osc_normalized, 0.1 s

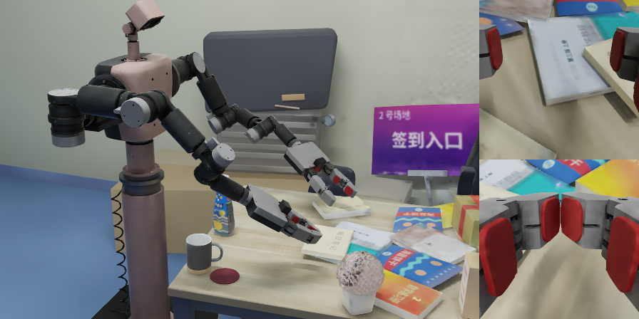R 697 -165 124, 71 44 -56, 47 -88 -10, 12. L 713 176 116, 77 -42 -48, -48 -88 0, 106. Camera 993 -1679 931, -32 88 -34, 94 34 0

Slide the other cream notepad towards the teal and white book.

[0.000, 0.000, 0.000, 0.000, 0.000, 0.000, 0.78, 0.090, 0.151, -0.026, 0.146, -0.059, -0.010, -1.00]
